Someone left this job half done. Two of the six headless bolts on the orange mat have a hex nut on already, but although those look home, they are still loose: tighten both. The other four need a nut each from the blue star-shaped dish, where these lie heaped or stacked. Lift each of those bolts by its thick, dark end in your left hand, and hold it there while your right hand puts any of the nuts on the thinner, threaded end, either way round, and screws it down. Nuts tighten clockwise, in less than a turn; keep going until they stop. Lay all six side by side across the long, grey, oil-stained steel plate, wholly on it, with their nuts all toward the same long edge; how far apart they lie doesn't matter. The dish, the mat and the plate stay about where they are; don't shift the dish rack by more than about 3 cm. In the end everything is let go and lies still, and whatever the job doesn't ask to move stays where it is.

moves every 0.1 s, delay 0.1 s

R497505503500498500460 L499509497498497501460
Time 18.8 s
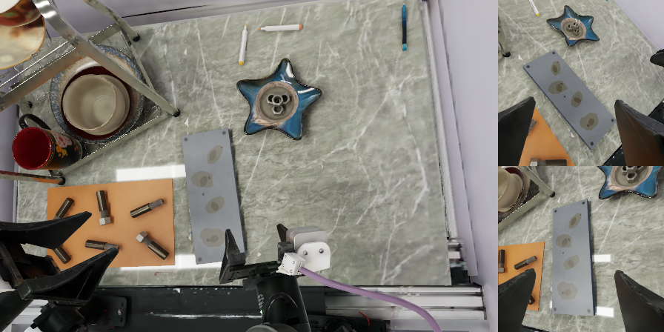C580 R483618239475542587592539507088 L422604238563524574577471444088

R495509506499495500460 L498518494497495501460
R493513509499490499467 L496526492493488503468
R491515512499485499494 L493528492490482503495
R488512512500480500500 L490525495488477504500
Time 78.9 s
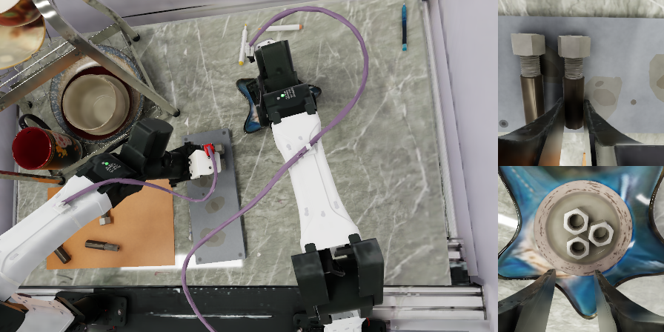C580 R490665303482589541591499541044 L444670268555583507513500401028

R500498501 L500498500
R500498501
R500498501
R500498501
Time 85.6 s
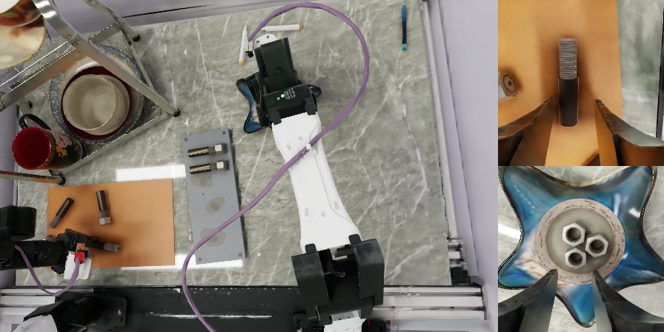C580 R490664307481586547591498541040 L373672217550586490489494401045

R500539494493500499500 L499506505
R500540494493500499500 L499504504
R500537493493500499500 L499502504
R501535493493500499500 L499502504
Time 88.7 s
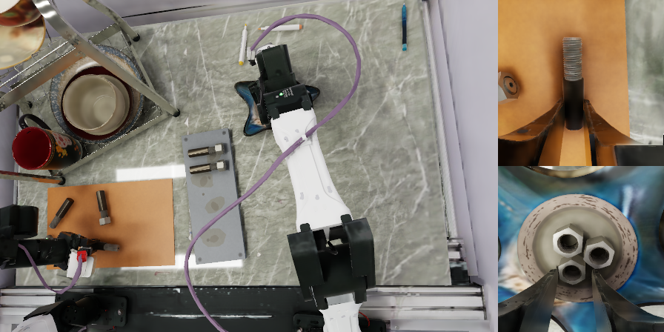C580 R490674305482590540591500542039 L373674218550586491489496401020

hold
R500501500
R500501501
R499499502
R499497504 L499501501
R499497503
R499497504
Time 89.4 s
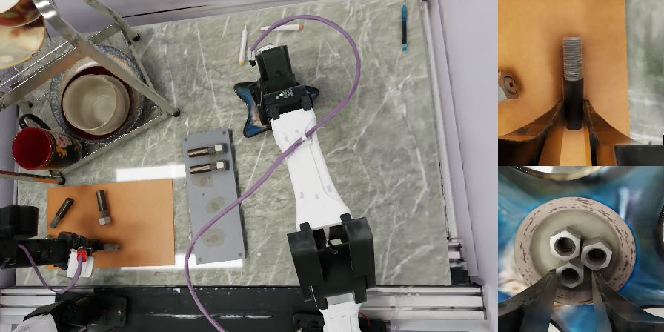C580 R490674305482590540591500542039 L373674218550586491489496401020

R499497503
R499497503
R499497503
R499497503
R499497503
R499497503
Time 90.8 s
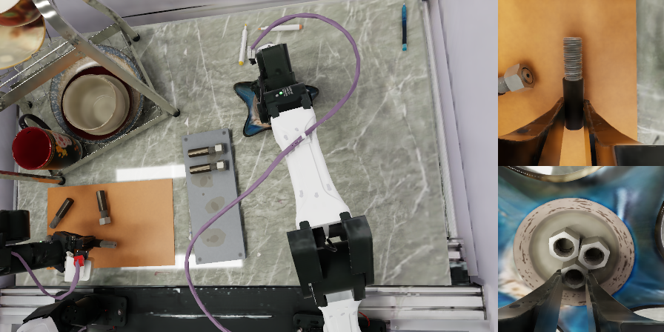C580 R490674305482590540591500541026 L372669221547588502488508401020

R500494501501500500475 L519462506499500491490
R500494501 L533466505497499487490
R500494501 L538468507496499485490
R500487502502500501490 L546473510496497482490
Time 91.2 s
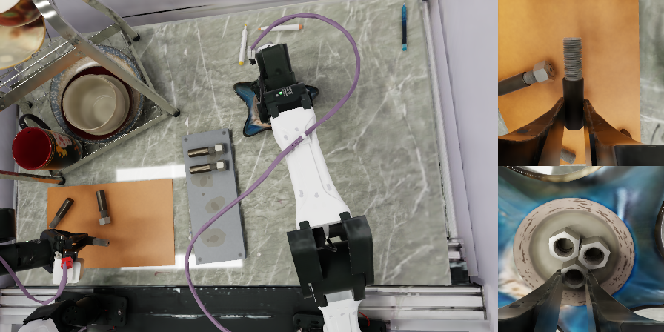C580 R490674305482590539591500541026 L375661224550587503487510401020

R500480504504500501490 L548479512494494480490
R499476505505500501490 L548483513495494480490
R498464505506499501490 L551484519496494479490
R498451505506499502490 L552485524498493478490
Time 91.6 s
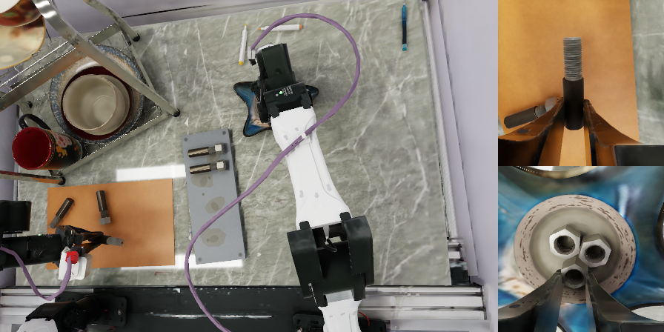C580 R490674305482591538591501541026 L387659225561580497489505401020

R498444505506499502490 L551486525499493479490
R493439495508494506490 L552486525499493478490
R488439484509489509490 L554487524498494477490
R487445478508488510490 L548488520498495478490
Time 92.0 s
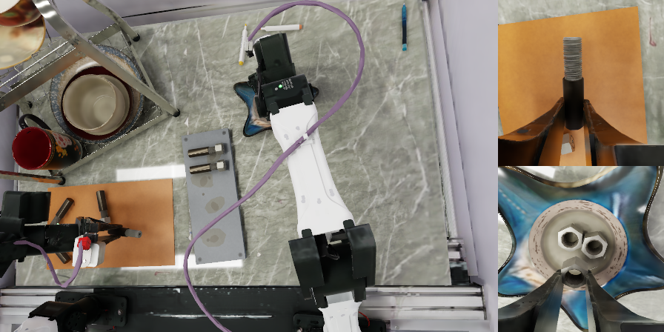C580 R489666305479590539591503542026 L399660230571571497493503400020

R483448474511484512490 L549489519497495478490
R480456472512481514490 L549487520497495477490
R484469477510483512490 L541485518499496480490
R481469479513482514490 L541483518499497480490
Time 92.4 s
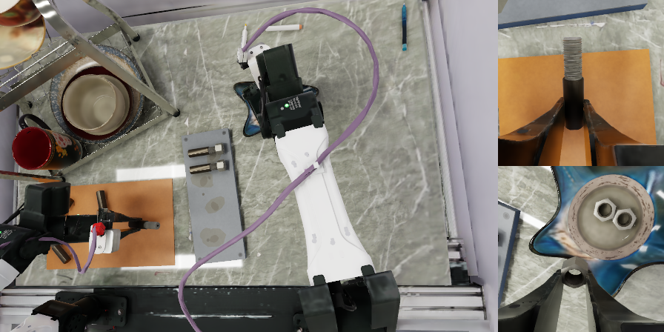C580 R485656294465586537585512552026 L410662234579561498498499400020

R478468480516481515490 L540482518500498480490
R482472481514483513490 L535482516501499482490
R479468480516482514490 L536482515501500482490
R476466480518480516490 L536481515501500481490
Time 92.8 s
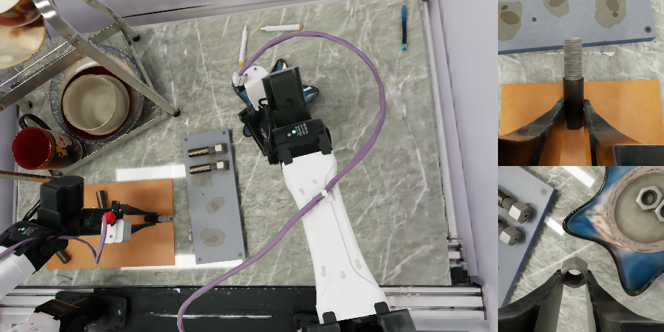C580 R481654285451580534575520563026 L418663237585553499502496400020

R480473481515483513490 L531480514502500483490
R478472477515481515490 L533480514501501483490
R475470476517480516490 L533479514502501483490
R478475478515483514490 L530479513503502484490
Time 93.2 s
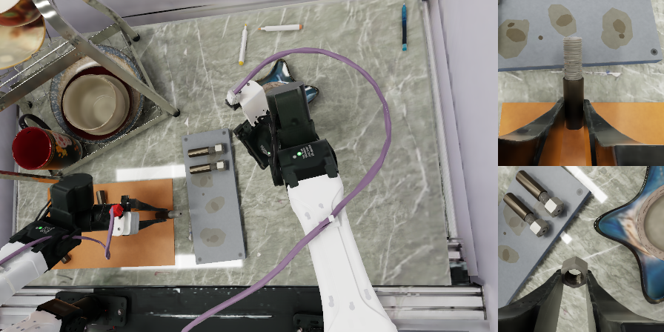C580 R476651278437572530564525573026 L424664239589546501504493400020

R476472474516481515490 L531479512503502484490
R474470473517480517490 L531478513503502484490
R477474476515482514490 L528477513504502485490
R474474471515480516490 L529478512504503486490
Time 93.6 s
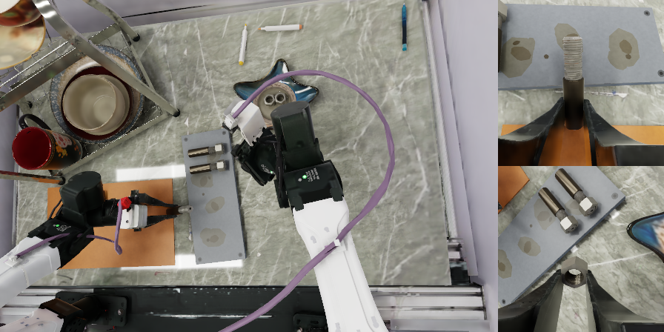C580 R472649269425562525551529581026 L431665242592540502506491401020

R471474469516479517490 L529477513505503487490
R475478471515482515490 L526477512506503489490
R473478469515481515490 L524477511506503490490
R472477472516481516490 L521475513507503491490
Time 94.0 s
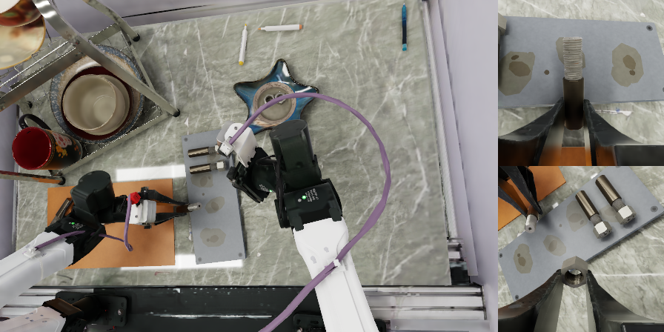C580 R467647260416551517536530588026 L436666243593536501506488401020

R473479472515482515490 L520475514508502491490
R474484475513485513490 L517476514508502492490
R477486481512489510490 L515474515509502492490
R479488485511492508490 L512474515509502493490
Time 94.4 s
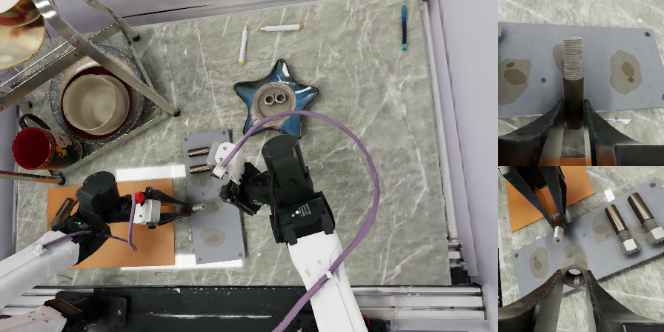C580 R461646253409542508522528593026 L438666242594534500505487401020

R482488487510494507490 L512474515509502493490
R485487490508495506490 L511475515509502493490
R488487492508496506490 L511475515509502493490
R489488494507496505490 L510476513508502493490
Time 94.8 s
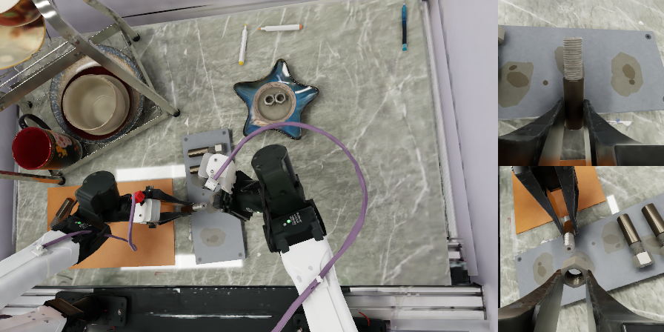C580 R457647250408539506517526595026 L439665243594533501505488401020

R489492494506496505490 L508482508506502495490
R489493494506497504490 L504489502503502497490
R490494495505497504490 L502494499
R493495495504497503490 L500497498
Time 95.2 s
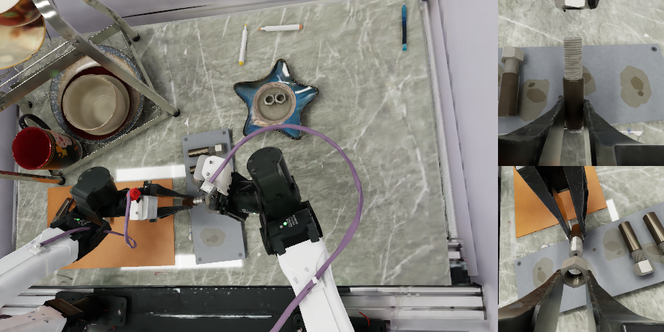C580 R455646249407537506516524596026 L441661247596529502503494400020

R495495496504498503490 L500497498
R496495496504498502490 L500498499
R496495496504498502490 L500498500
R496496496504498502490
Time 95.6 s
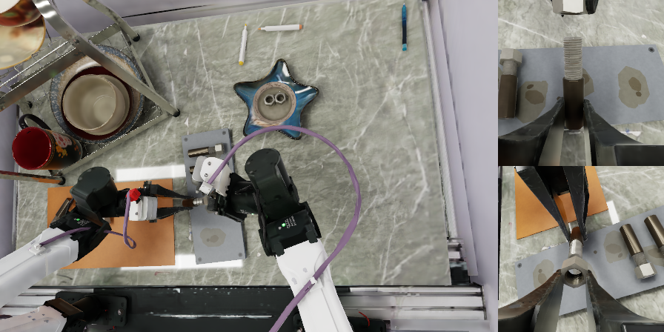C580 R454646249407536506515524596026 L441661246596528501502494400020

R497496496504498502490
R498495497503499502490
R499493499503499502490
R499492500
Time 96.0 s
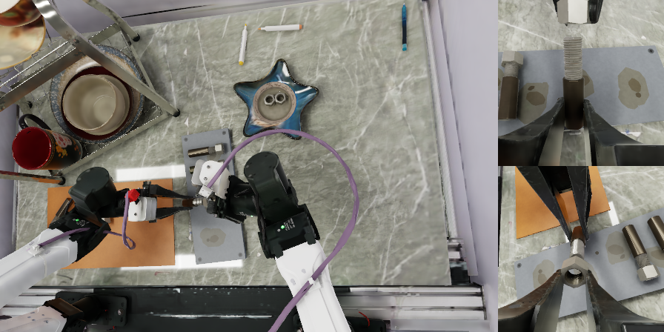C580 R453647248407535506514522596026 L441660246596528501502495400020

R499494499
R500498499
hold
hold
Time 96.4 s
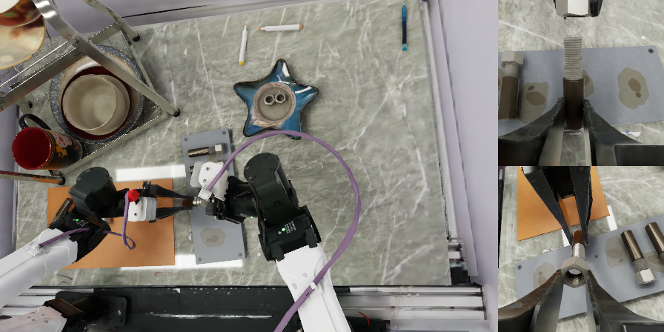C580 R453645248406534506513520597026 L441660246596528501502495400020

hold
R498505500
R497507501498499500490
R495509501
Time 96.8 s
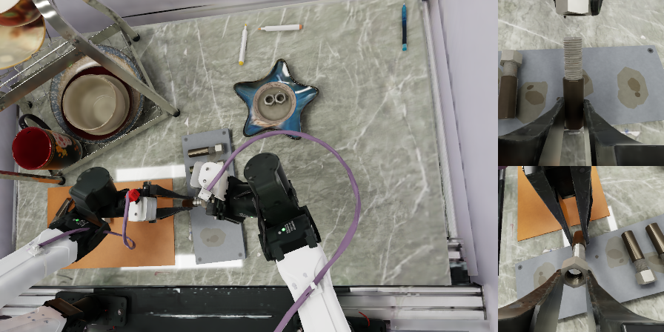C580 R453645248406533505513520597026 L441660246596528501502494400020

R494512502498499501490
R495512502
R497512502
R498512501497500500490
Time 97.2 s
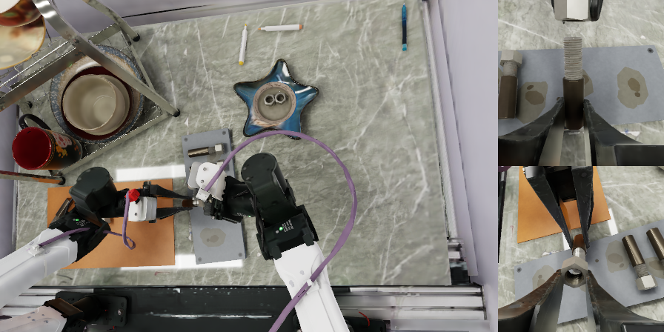C580 R452645248405532505511520597026 L441660246596528501502494400020

R497512501497500500490
R496514500497500499490
R496515500496500499490
R497514500496500499490
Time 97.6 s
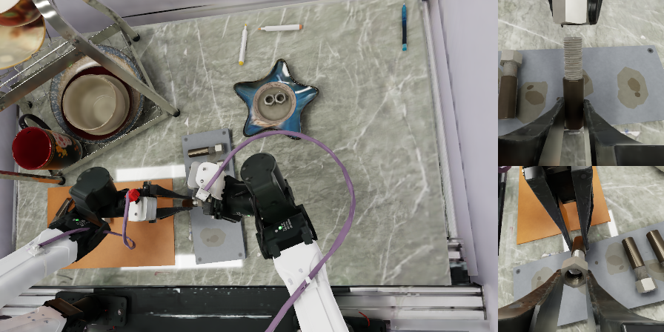C580 R451645248405531504511520597026 L441660246596528501502494400020

R499513501497501499490
R500512501497501499490
R500511501497501498490
R500511501497501498490
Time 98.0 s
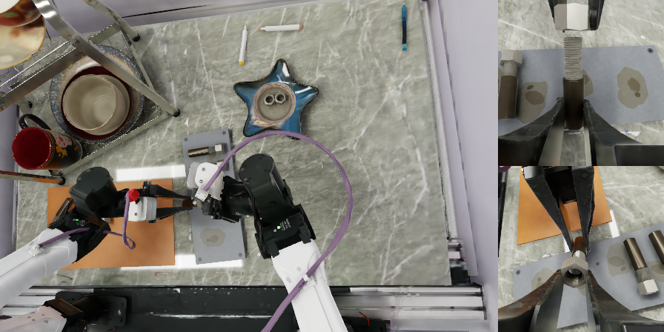C580 R450646248405531504510520597026 L441660246596528501502494400020

R500510501497501498490
R500507501
R500503501
hold
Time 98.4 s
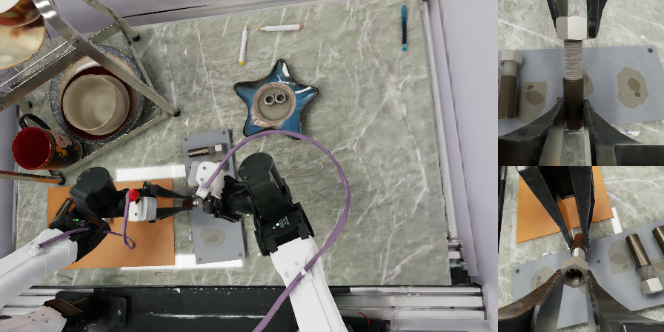C580 R450648248405532503511523597026 L441660246596528501502494400020

hold
hold
R499503501500500501490
R498505501
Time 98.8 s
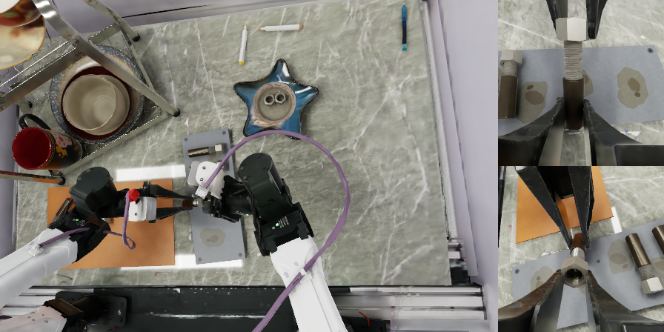C580 R450649248405532503511523597026 L441660246596528501502494400020

R496506501
R496506500
R495505500
R496505500
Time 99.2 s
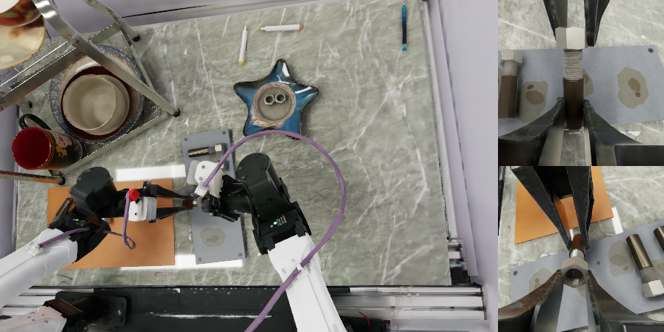C580 R449650248405532503511523597026 L441660246596529501503494400020

R497504500
R498503500
R499502500
R499502499
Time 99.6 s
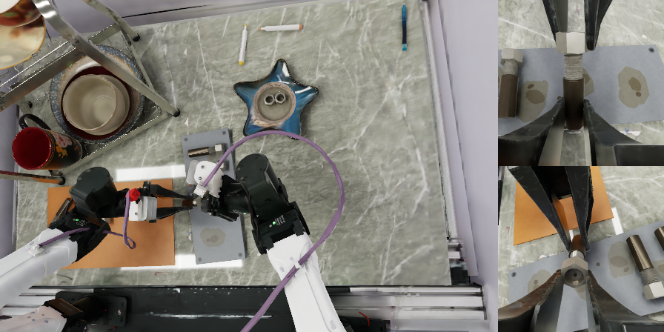C580 R448651248405532503511523597026 L441660246596529501503494400020

R499502499501500501527
R499502499501500501527
R499501499501500501525
hold
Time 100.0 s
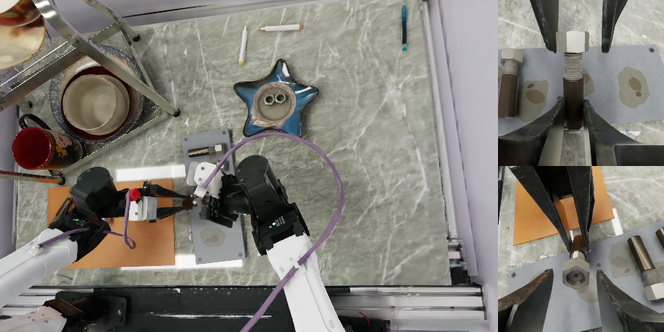C580 R448651248405531503511523597050 L441660246596529501503494400020

hold
hold
hold
R502501501499500497500
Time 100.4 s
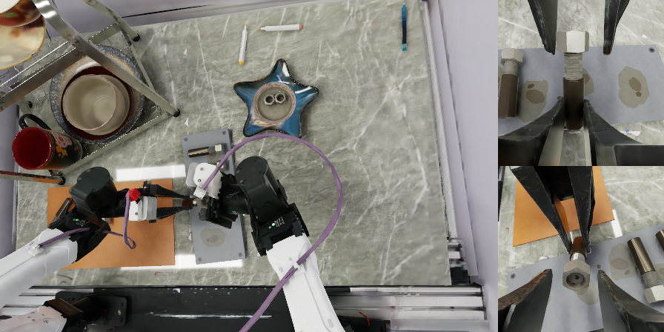C580 R448651248405531503511522597051 L441660246596529501503494400020

R501501500499499494500
R502503500498498487500
R501501501498496481500
R501502500498494476500
R504508495496494472500
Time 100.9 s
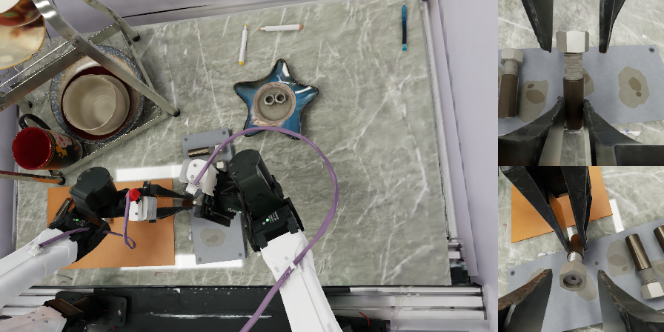C580 R447650249408539502512522597051 L441660246596529501503494400020

R508515490494494469500
R512517487493494468500
R512514488510483476495
R513510489527471484495
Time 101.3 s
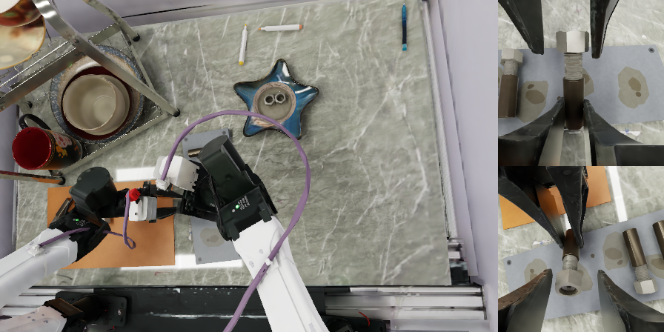C580 R446651250420560497512520597051 L441660246596529501503494400020

R512507490540461491495
R509501493548454496500
R505494495553451499500
R502487498557448502500
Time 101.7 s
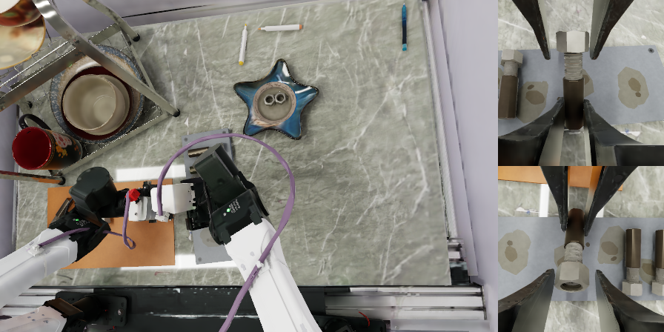C580 R449657248428569493481490598046 L441660246596529501503494400020

R500485500544461503500
R498486502530474503500
R497487502517485502500
R497488500510491501500
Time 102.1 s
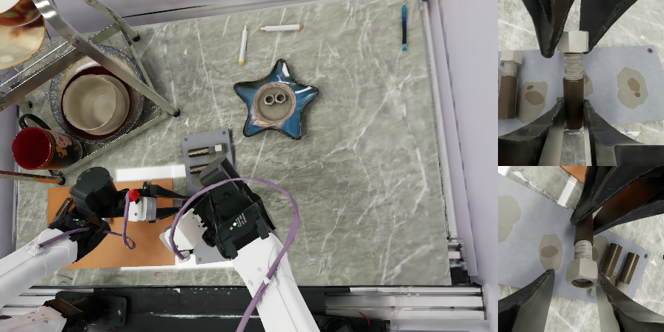C580 R449656247428569493451457576046 L441660246596528501502494400020

R498489499507495501500
R499489498505496501500
R499490498503497501500
R500492498
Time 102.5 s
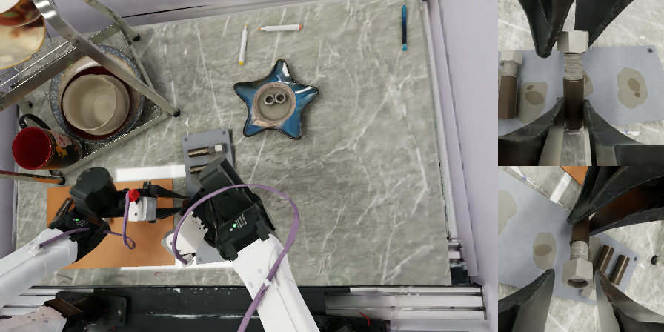C580 R449655248428569494448451570046 L441660246596528501502494400020

R500497497
R500500497
hold
hold
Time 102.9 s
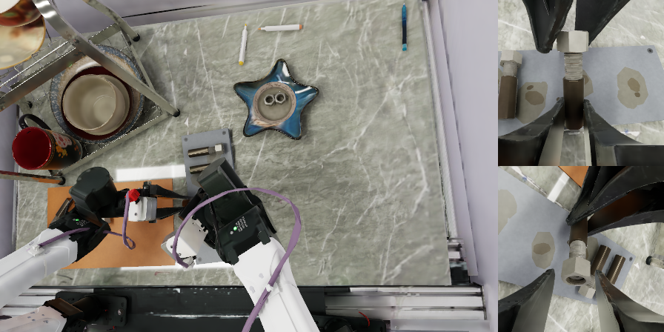C580 R449654248428569494447450569046 L441660246596528501502494400020

hold
R499498501
R499498501
R499498501
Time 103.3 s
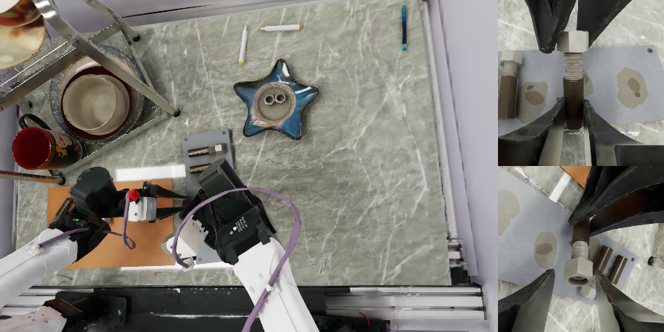C580 R449654247428569493447451569046 L441660246596528501502494400020

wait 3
R498498500502499501500
R497497500504498502500
R497497500504498502500
R498498500504498502500
R498499500503498501500
